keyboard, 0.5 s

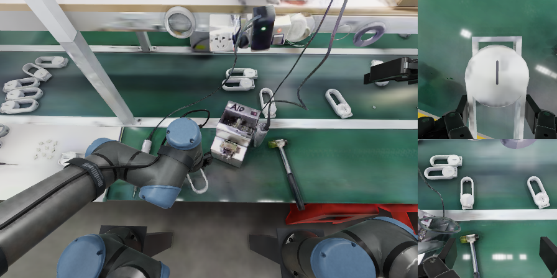R 376 324 287, 0 87 50, 100 0 -1, 88. L -57 689 188, 0 100 0, 91 0 41, 61. Camera 762, 0 91 42, 100 0 0

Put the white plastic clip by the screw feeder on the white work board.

L> a137 w44 q21 x12
